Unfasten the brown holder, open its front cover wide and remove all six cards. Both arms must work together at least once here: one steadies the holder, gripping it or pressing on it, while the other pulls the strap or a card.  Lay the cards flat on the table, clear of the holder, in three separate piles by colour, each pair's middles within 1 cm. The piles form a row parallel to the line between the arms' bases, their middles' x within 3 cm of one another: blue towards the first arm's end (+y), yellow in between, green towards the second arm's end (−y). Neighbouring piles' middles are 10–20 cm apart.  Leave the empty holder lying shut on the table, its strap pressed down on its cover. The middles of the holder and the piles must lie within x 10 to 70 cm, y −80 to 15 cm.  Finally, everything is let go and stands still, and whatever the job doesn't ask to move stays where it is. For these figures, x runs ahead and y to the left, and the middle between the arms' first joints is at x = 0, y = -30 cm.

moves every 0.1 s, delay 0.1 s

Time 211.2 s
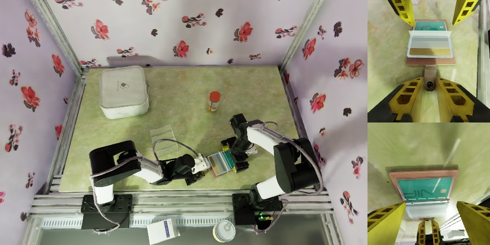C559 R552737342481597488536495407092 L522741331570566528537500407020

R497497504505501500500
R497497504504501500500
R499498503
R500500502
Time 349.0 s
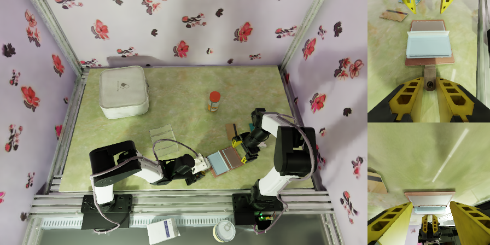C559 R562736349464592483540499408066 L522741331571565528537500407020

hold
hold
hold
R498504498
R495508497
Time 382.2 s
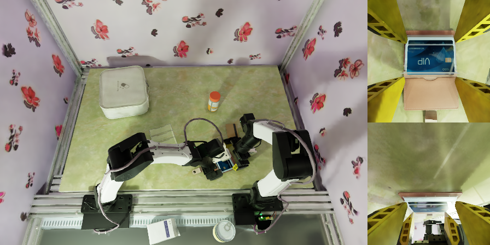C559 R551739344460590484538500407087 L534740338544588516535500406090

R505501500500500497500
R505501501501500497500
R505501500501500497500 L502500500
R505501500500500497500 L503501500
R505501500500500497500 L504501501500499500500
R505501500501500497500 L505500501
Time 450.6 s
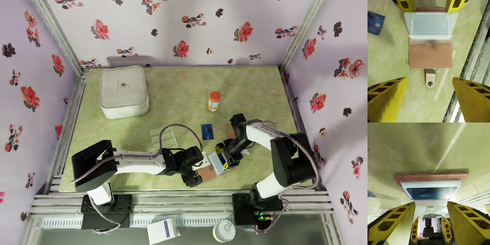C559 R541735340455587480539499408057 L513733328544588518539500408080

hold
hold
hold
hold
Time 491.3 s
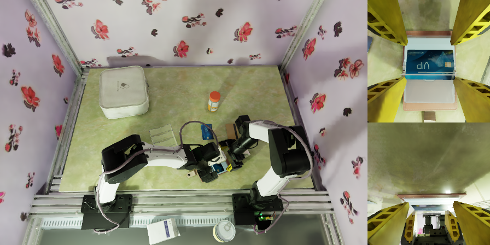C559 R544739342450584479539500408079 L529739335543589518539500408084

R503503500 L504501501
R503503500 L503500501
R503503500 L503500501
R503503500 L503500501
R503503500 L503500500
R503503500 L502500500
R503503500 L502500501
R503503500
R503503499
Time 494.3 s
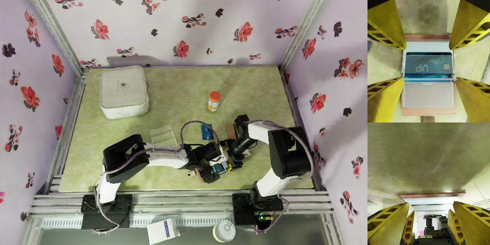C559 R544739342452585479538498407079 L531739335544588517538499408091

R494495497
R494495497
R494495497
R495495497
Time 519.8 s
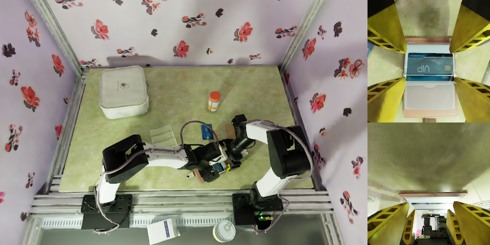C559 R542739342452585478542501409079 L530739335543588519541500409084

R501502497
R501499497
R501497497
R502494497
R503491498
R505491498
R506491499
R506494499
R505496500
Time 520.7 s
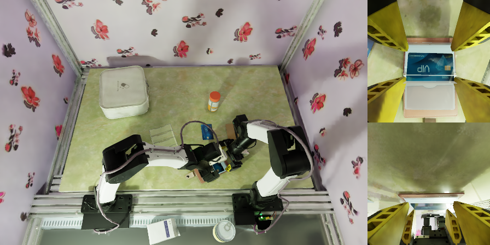C559 R543739342452585478542500409079 L530739335543588519541500409084

R503497500
R502499499
R501500499
R501501499
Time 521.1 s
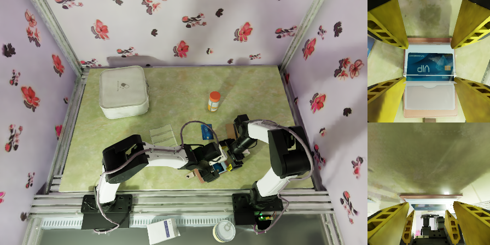C559 R544739342452585478542501409079 L530739335543588519541500409084

R502501500
R503502500
R502501500
hold
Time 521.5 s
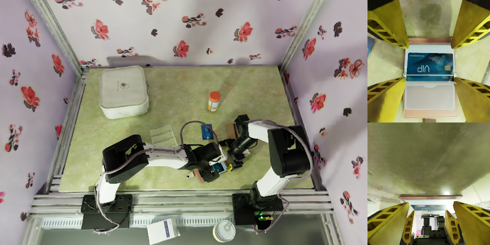C559 R544739342452585478542500409079 L530739335543588519541500409084

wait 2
L498500499
L498499499
L497499499501499500500
L496498498
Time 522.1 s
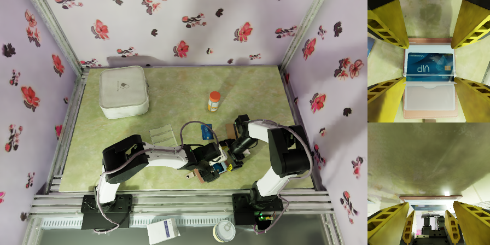C559 R544740342451585478542500409079 L530739335544588519541499409084

L495498498501500499500
L493497497
L492497497
L491497496
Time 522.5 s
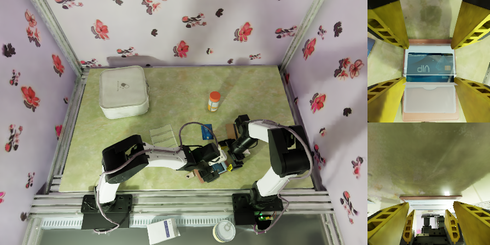C559 R544740342451585478542501409079 L531739336546586520541499409084

L490497496500500501500
L489497495
L488497495
L488496495
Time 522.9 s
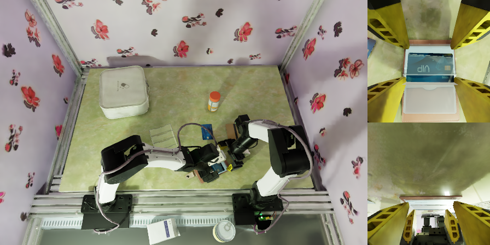C559 R544740342451585478542501409079 L531739335548585521541499409084

L487497495499500503500
L487498495499500503500
L489499495499500503500
L491499496499500503500
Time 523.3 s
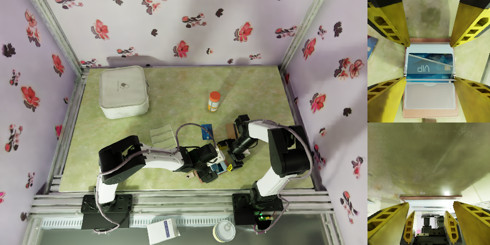C559 R544740342451585478542501409079 L529739335548585521541499409084

L492499497499500503500
L492499497499500503500
L492499497499500503500
L493499497499500503500
L495499498
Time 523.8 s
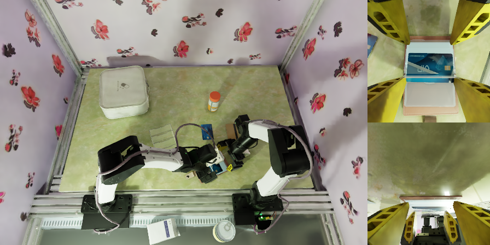C559 R544740342451585478542501409079 L528739334547586521541499409084

L497498498
L498498499
hold
hold
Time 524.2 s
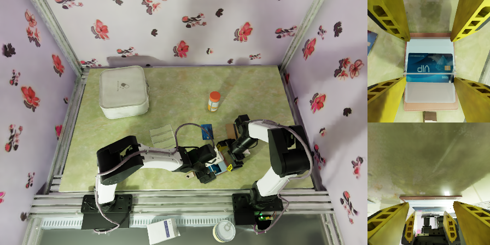C559 R544740342451585478542501409079 L527739334546587520541500409084

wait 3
L500499500
L499499499
L497499499
L497499498
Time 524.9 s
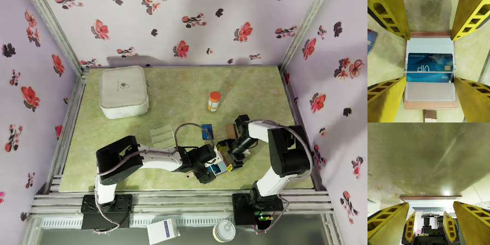C559 R544740342451585478542501409079 L526739334545587520541500409084

L497499498
L498499498
L498499498
L498499498
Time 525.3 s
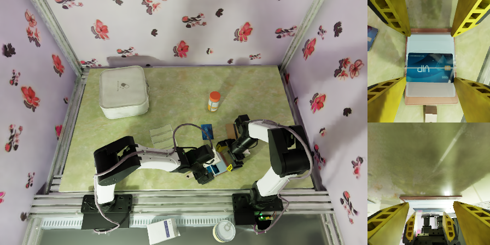C559 R544740342451585478542501409079 L524738333545587520542500409084

L498499498
L498499498
L498498498
L498498498
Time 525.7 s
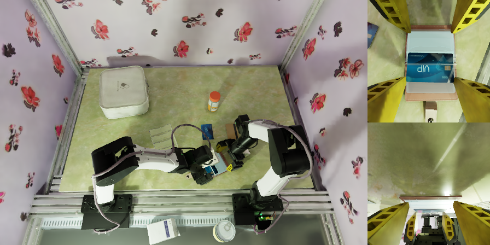C559 R544740342451585478542501409079 L523738332545587520542499409084

L498498498
L498498498
L498498498
L499498499
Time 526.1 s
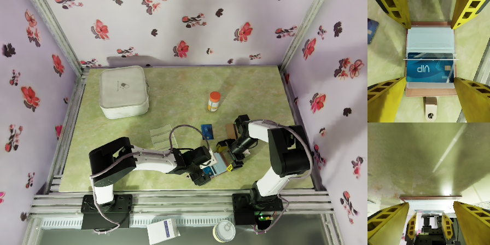C559 R544740342451585478542500409079 L521738331544587520542499409084

L500497499
L500497499
L500497499
L500496499
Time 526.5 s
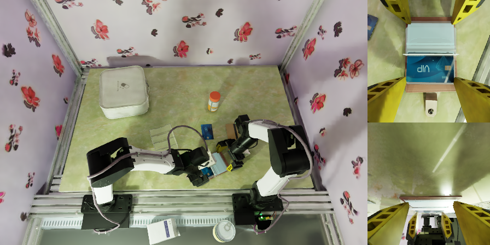C559 R544740342451585478542500409079 L519739330544588520542500409084

L501495500502500497500
L502495500502500497500
L503493500502500496500
L505492500502500496500
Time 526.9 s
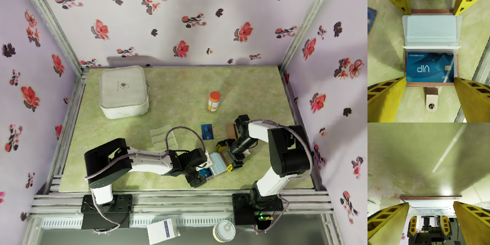C559 R544740342451585478542500409079 L516739330542588520542500409084

L505492500501500496500
L505492500501500495500
L505493500501500496500
L506493501501500496500
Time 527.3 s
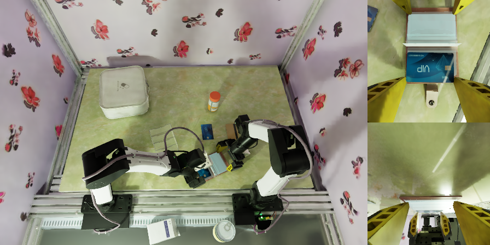C559 R544740342451585478542500409079 L515739329542588520542500409084

L510493502501500495500
L510493502501500495500
L510493502501500495500
L510493502502500495500
L510493502502500496500
L509493502502500496500
L508494502501500496500
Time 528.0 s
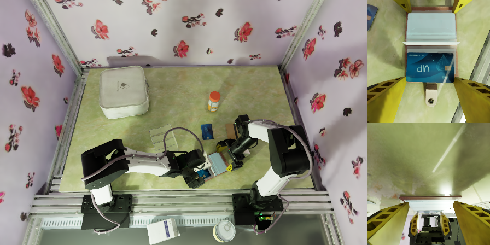C559 R544740342451585478542500409079 L515739329543588520542500409084

L507494503501500497500
L505496502
L503497502
L503498502
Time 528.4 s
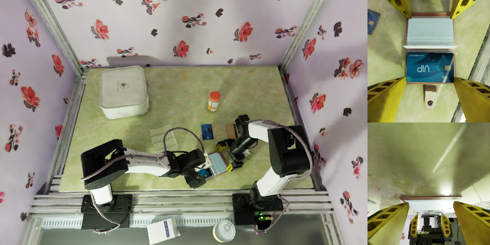C559 R544740342451585478542500409079 L516738329545587521542500409084

L502498501
L502498501
L502498501
L502498501
L502498501
L502498501
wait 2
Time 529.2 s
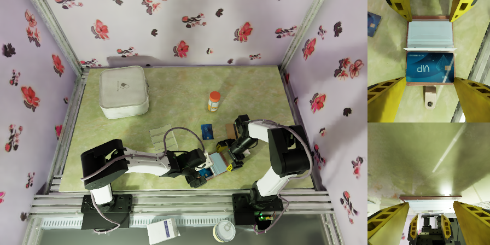C559 R544740342451585478542500409079 L517737329546587521542500409084

hold
L498502500
L498502500
L498502500
R502495501499500499495 L497496500
R504490502499500499495 L496490501
R509480504500498500494 L495484503
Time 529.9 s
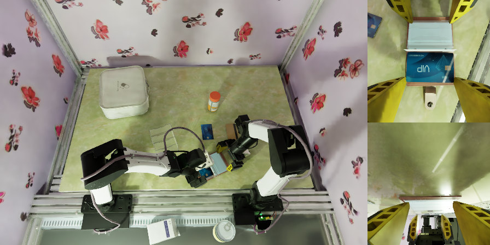C559 R545740342452585477542500409075 L517736329546586521542500409084

R513470507501496501494 L494480504
R513469507504489504494 L496485516499503503500
R511473504507482507494 L495492527499506505500
R508479499508478509494 L497500537498509506500
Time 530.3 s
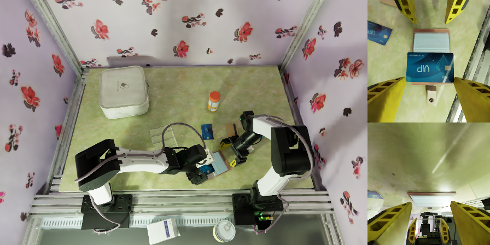C559 R549735345452585478548505413067 L519728335548584524543501410084

R506483498508476510494 L498509537497513508500
R504486499509475512494 L499518533495516509500
R503488500509475513494 L498521530494517509500
R503487501510476514494 L499520529494517507500
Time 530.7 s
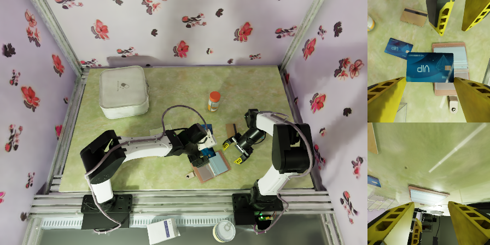C559 R552733345451583474565515425059 L520726349548585523538503407084

R502486501511476515494 L500518530494517506500
R501485502512477516494 L501518530494517505500
R500485502512477517494 L501519529494517504500
R499485503512478517494 L500520528493517503500
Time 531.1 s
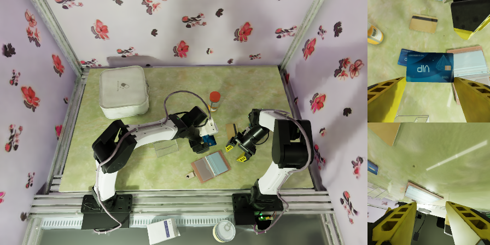C559 R555733346449581471579531448049 L523726366549585518526505404084

R498485503511479517494 L500521526493517503500
R496485502508485515494 L498521513493514503500
R496485502508486515494 L497523508493513503500
R496484502508487515494 L497525504492512502500
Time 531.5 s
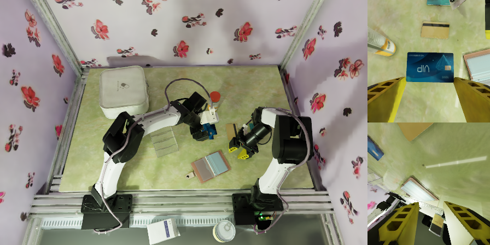C559 R556733347446578469583544467040 L524726377550585514517506402084

R496484503508488514494 L499526505492510502500
R497484503509487515494 L496530501492508502500
R497484503510485516494 L494532495492506503500
R496485503507489514494 L495529491492505502500
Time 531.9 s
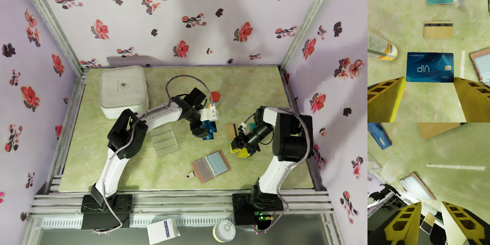C559 R557733347444576468583553482032 L525728381551585512512506401084

R496485503508489515494 L496529490492504502500
R496484503508490515494 L496529491492504502500
R496484503508490515494 L496531491493504502500
R497484504510489516494 L496529491493503501500
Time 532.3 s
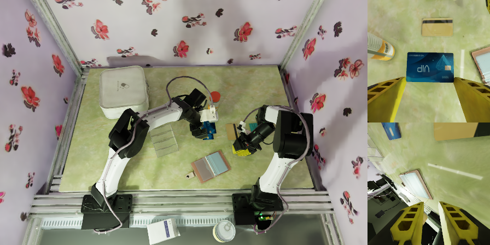C559 R559732348441573467578563500023 L525731381551586510511505401084

R497483504512487518494 L496525492493503501500
R498483504513486519494 L496524492494503501500
R498483504515485520494 L495524492493503501500
R496483503510490516494 L495524492493503501500
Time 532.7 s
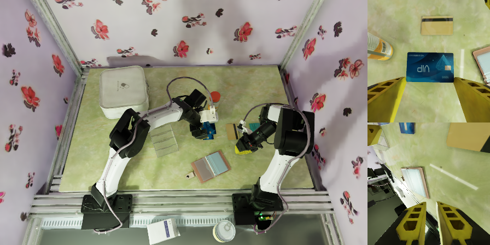C559 R560732349438571467569570518015 L525731381551586510511505401084

R494483502506494512495 L495524492493503501500
R492483502502498509495 L495522493494502501500
R492484503500501507495 L496515494496502501500
R492484503498502506495 L498508495
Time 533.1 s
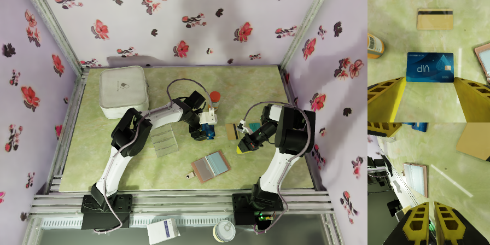C559 R561732349436569466562572530004 L524736379550586505509500400084

R493485503498503506500 L500501498
R493487501497503505500
R495491499497502504500
R497494498498501502500
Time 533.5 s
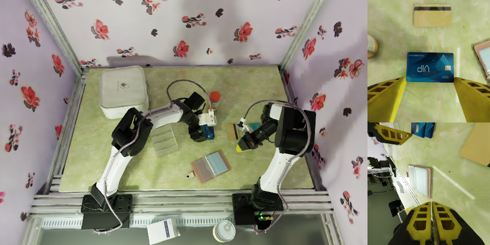C559 R559729349432566467559576528000 L524737379550586503507499400084

R499497499
hold
hold
hold
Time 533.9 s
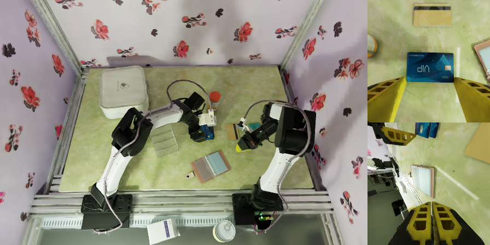C559 R559728349431564466558577527000 L524737378550586503507499400084

hold
L500501500
L500503500
L500505500
L500505501
L501506501
L501507501
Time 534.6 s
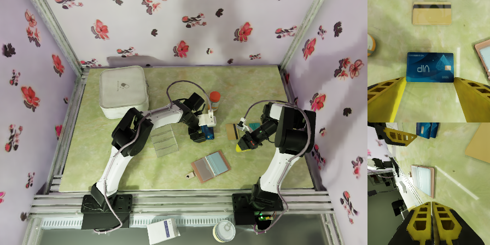C559 R559728349431564466558577527000 L524738378550586503507499400084

L500508501
L500510500
L500508500
L500506500
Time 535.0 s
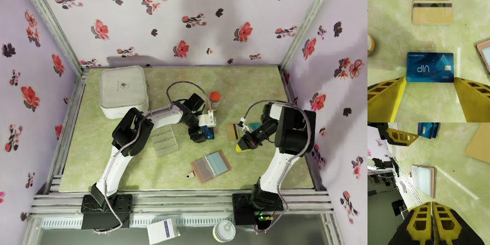C559 R559728349431564466558577527000 L524739378551586503507499400084

L500504500
L500504500
L500504500
L500504500
L500504500
L500503500
hold
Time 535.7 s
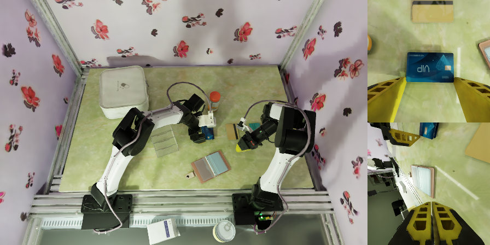C559 R559728349431564466558577527000 L524740378550586503507499400084

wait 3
L499500502
L498500504
L498500504
L498500504
L499499504
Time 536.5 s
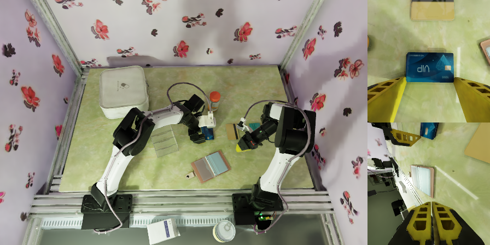C559 R559728349431565466559576527000 L524741378550586503508499400084

L499499504
L499499504
L499499504
L499499503
L499499503
L499499503
L500498502
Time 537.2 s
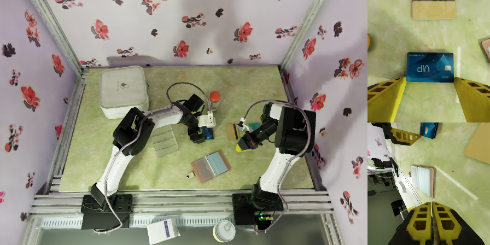C559 R559728349432565467559576528000 L523741379550587503508499400084

L502498500
L502498500
L502498500
L502498500
L501498500
L501498499
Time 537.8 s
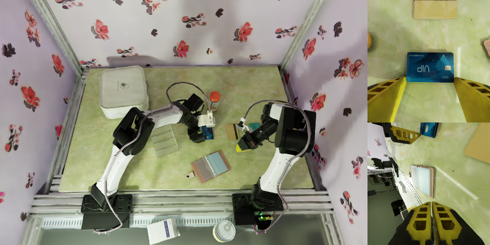C559 R559728349431565467559576528000 L523741380550586503508499400084

L501498499
hold
hold
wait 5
L499500499500500500514
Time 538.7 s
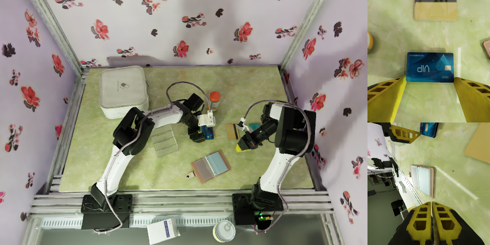C559 R559728349431565467559576528000 L523741380550586503508499400084

L499500499500500500508
L499500499500500500505
hold
hold
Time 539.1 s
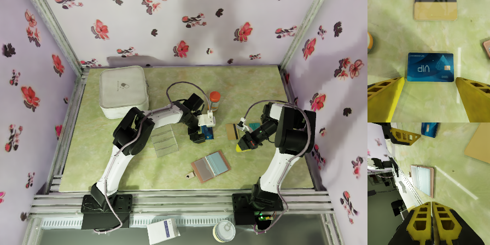C559 R559728349431565467559576528000 L523741380550586503508499400092

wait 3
L499495499
L499490499
L499480499
L500470500
L501470501
L503471503
